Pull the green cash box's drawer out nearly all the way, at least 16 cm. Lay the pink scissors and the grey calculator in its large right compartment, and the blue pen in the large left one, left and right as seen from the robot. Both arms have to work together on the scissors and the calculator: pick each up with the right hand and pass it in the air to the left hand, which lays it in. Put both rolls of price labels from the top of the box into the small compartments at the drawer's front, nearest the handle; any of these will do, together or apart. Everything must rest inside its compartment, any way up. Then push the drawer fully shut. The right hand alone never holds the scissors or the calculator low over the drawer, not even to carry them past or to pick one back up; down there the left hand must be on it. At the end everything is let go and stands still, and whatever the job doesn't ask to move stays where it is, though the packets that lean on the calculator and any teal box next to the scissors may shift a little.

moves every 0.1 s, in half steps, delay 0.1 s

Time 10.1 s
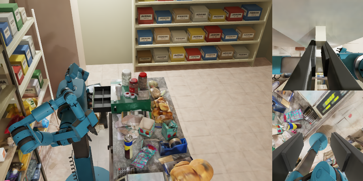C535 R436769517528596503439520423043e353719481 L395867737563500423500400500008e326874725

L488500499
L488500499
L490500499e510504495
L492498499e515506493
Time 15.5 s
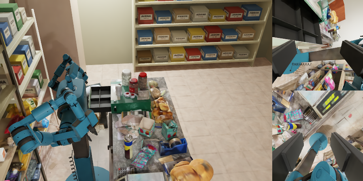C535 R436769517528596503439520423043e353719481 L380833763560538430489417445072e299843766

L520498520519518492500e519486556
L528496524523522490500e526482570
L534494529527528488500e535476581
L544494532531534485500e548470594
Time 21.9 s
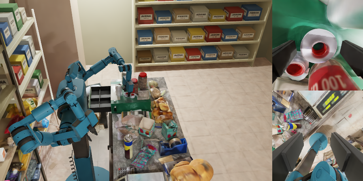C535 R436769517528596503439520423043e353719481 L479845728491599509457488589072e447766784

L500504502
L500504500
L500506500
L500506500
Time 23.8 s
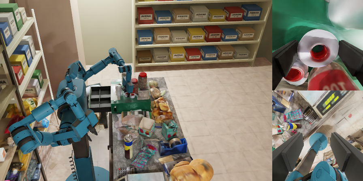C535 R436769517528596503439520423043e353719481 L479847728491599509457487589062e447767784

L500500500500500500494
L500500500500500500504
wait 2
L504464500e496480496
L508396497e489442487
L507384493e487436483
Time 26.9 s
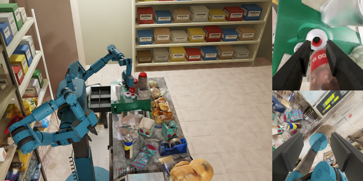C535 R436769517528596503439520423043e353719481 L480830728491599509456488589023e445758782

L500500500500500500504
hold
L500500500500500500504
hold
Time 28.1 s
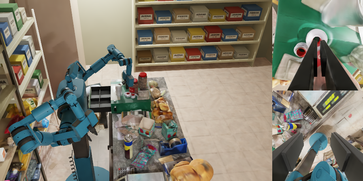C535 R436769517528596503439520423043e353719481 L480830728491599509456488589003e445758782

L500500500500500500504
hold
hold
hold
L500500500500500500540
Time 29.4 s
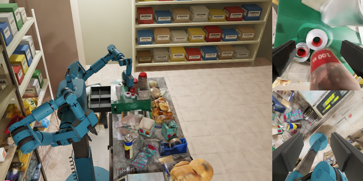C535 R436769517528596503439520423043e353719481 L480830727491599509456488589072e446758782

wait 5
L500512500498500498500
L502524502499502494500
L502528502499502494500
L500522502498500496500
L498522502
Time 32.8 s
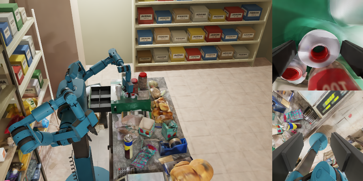C535 R436769517528596503439520423043e353719481 L480848729495600508456490590072e447770787

L500504502
L500504500
Le502512500
Le502510500
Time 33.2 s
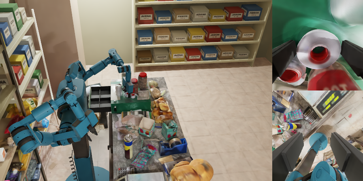C535 R436769517528596503439520423043e353719481 L480849729495600508457490590072e447770787

hold
hold
hold
L500500500500500500494
L500500500500500500494
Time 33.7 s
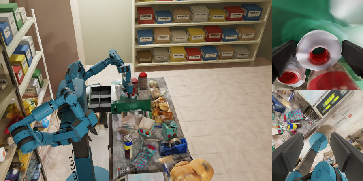C535 R436769517528596503439520423043e353719481 L480849729495600508457490590071e447772787

L500500500500500500489
L500500500500500500489
L500500500500500500489
L500500500500500500494
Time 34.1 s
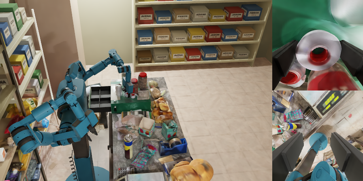C535 R436769517528596503439520423043e353719481 L480849729495600508457490590062e447772787

L500500500500500500494
L500500500500500500494
L500500500500500500504
hold
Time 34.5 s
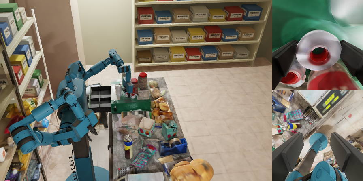C535 R436769517528596503439520423043e353719481 L480849729495600508457490590062e447771787

hold
L498492500
L496482498
L500476498
L502472498
L500470498
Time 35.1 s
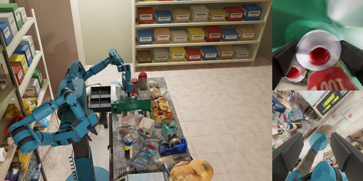C535 R436769517528596503439520423042e353719481 L479846729495600508456490589062e447770787

L500472498
L502478498
L502478498
L502474498
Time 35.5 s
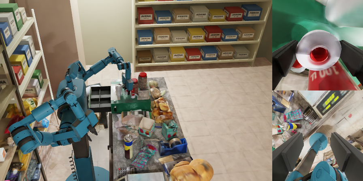C535 R436769517528596503439520423042e353719481 L479841728495600508456490589062e446767786

L502470498
L502470498
L502472498
L500472498
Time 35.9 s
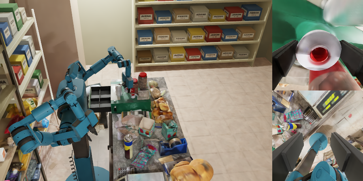C535 R436769517528596503439520423042e353719481 L480835728495600508456490589062e446764785

L500476498
L502488500
L502496500
hold
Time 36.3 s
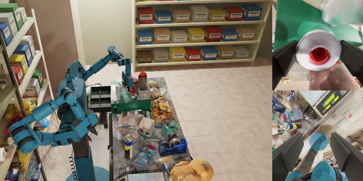C535 R436769517528596503439520423042e353719481 L480831728495600508456490589062e445761785

hold
L496492500496498498500e495502510
L488468499484488497500e479510534
L478438502470476494500e458522565
L469412509459468491500e439534587
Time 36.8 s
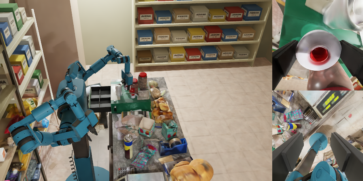C535 R436769517528596503439520423042e353719481 L479828727496600503453495588062e443762787

L458394523451466490500e422544596
L451386536449464488500e410550597
L444392546453464488500e407552585
L442406549461470489500e414548569
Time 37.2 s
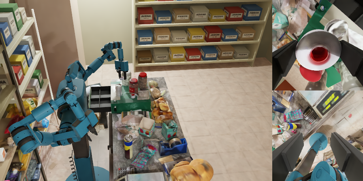C535 R436769517528596503439520423042e353719481 L470806731507595469433527569062e427770807

L450428544471478490500e430540550
L470458528481486492500e455524528
L489484509492494497500e481510510
L498498502
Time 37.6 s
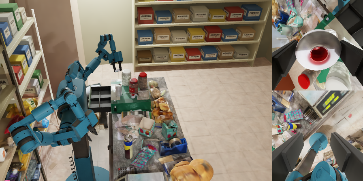C535 R436769517528596503439520423042e353719481 L460790740520585451426546549062e413779818

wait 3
L500502500e500502500
L498510502496498504500e496510504
L496520502491494509500e489522507
L494532503489490513500e485532511
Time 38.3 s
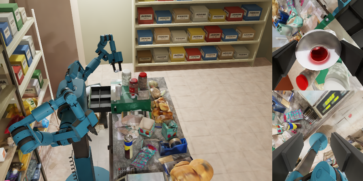C535 R436769517528596503439520423042e353719481 L460792740519584450424545546062e411781819

L492542505487488517500e477542514
L487550507482486521500e469550515
L483556509480482524500e458556519
L479562510480478528500e450556518
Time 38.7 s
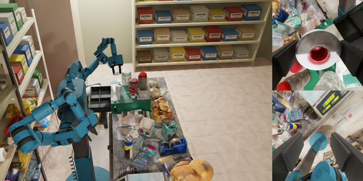C535 R436769517528596503439520423042e353719481 L458799741514581443416540535062e407788821

L475564512479476530500e440554517
L471568514479472534500e428552518
L467568515479468538500e418544515
L460568519479466540500e408536514
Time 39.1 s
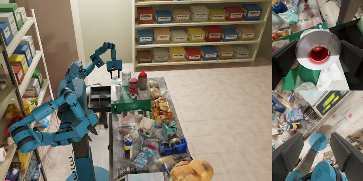C535 R436769517528596503439520423042e353719481 L452814743508572431402520510062e392800825

L456568522483464541500e401524512
L452566522484462543500e395508507
L448562524486460545500e393492505
L446558528490460545500e398474501
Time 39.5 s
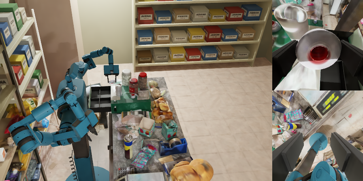C535 R436769517528596503439520423042e353719481 L443827748507564424402489481062e372804827

L444556527492460546500e402456498
L442550527496460548500e410440495
L442546527500460548500e422424492
L446538528502460544500e435412489
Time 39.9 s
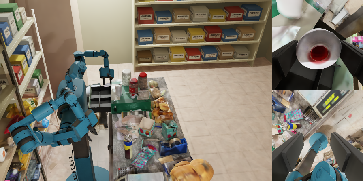C535 R436769517528596503439520423042e353719481 L433837752508563423419459458062e354796827

L442536525504462547500e453396486
L442536523508464549500e473390482
L448530522510468545500e494388479
L450526518510472543500e512390479
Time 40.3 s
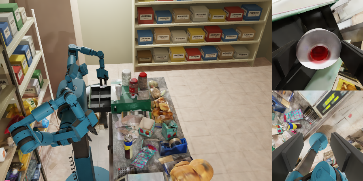C535 R436769517528596503439520423042e353719481 L421845758508569428456438435062e344773823

L454524516513474541500e528396476
L459524513515476539500e542400475
L461522509515480537500e556410475
L463520507513482535500e566418475
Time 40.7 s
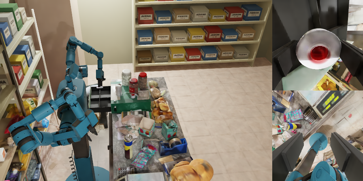C535 R436769517528596503439520423042e353719481 L412850761500577436490436424062e350752818

L467520505513484533500e570430476
L470520501513486531500e574442476
L472518498512490527500e574454478
L474516498510492525500e572464480
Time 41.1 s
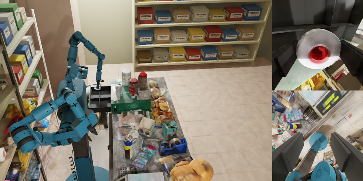C535 R436769517528596503439520423042e353719481 L406854762489581443513444418062e364738813

L478514496508494521500e566472481
L482514497509496517500e555480485
L486510497507496515500e545486488
L490508497503498510500e533492491
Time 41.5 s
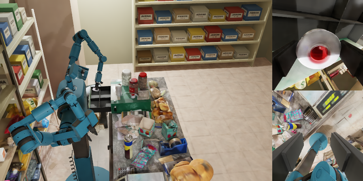C535 R436769517528596503439520423042e353719481 L403857761480582447524452416062e376732809

L494504500e521496494
L496502500e506498497
hold
hold
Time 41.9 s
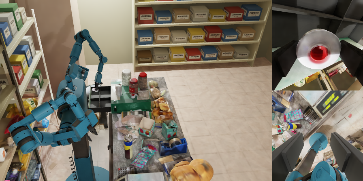C535 R436769517528596503439520423042e353719481 L401857761477582448527454415062e381731808

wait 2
L497506494
L495514490
L493514489
L495514494
L498514498e499518514
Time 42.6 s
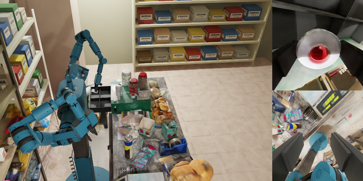C535 R436769517528596503439520423042e353719481 L400860759477582448527454415062e382732809

L500514500e497518514
L500512498
L500510500
L500510500
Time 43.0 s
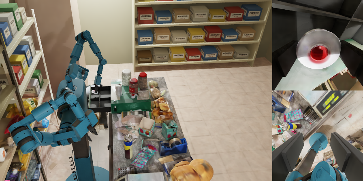C535 R436769517528596503439520423042e353719481 L400863759477582448527454415062e383735811

L500508500
L498506500
L500506500
L500506500
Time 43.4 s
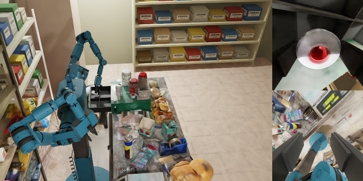C535 R436769517528596503439520423042e353719481 L400864759477582448527454415062e384736811

L500506500
L500506500
L500506500
L500506500
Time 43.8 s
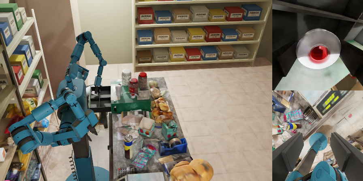C535 R436769517528596503439520423042e353719481 L400866759477582448527454415062e385737812

L500504500
L500504500
L500506500
L500506500
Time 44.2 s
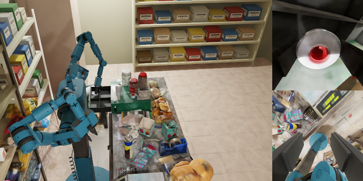C535 R436769517528596503439520423042e353719481 L400867759477582448527454415062e386738812

L500504500
L500504500
L500504500
L500504500
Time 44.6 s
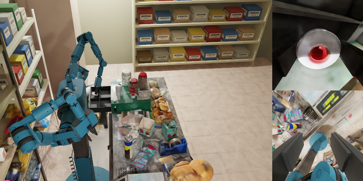C535 R436769517528596503439520423042e353719481 L400868759477582448527454415062e387738813

hold
hold
hold
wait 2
L500502500502500500514
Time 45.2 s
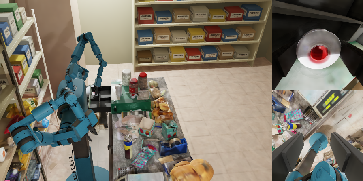C535 R436769517528596503439520423042e353719481 L400868759477582448527454415062e387739813

L500502500502500500511
L498500500500500500505
hold
hold
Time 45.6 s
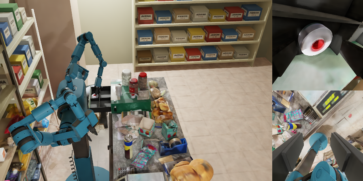C535 R436769517528596503439520423042e353719481 L400868759477582448526454415071e387738812

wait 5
L500488502500500502494
L500476504500500502494
L503474506500500498489
L501474506500500498491
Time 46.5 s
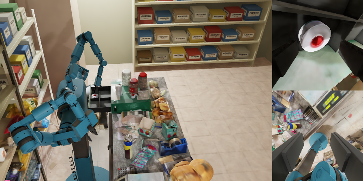C535 R436769517528596503439520423042e353719481 L400865759476582448527454415065e385737812

L501474506502498500495
L501474506
L501472506
L502482504e474498500
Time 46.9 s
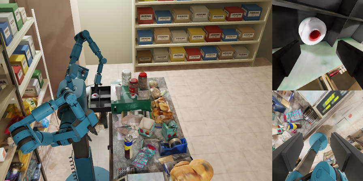C535 R436769517528596503439520423042e353719481 L400859761477582448527454415058e380733810

L502494502e484504505
hold
hold
hold
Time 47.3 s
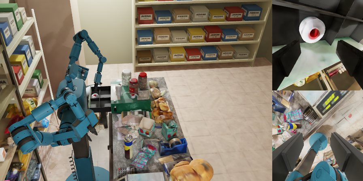C535 R436769517528596503439520423042e353719481 L400858761477582448528455415058e378732809

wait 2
L512494505502508494500e502494494
L542480522509524483500e514470477
L583460539521548468500e528442452
L619436542530570458500e538422425
L648410528534588453500e544410401
